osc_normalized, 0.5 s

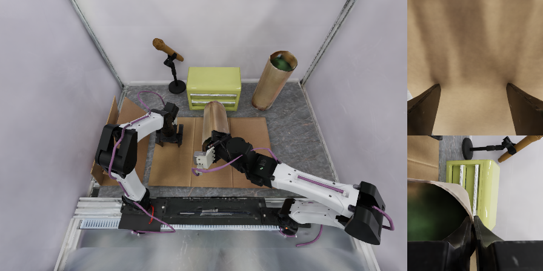R 250 17 245, 63 71 -32, 38 8 92, 4. L 305 233 24, 17 6 -98, 4 -100 -5, 78. Camera -98 6 853, 49 7 -87, 8 -100 -3

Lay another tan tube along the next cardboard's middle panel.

[-0.249, 0.001, -0.290, -0.048, -0.301, 0.002, 1.00, 0.000, -0.002, -0.003, 0.000, 0.000, 0.000, -0.87]
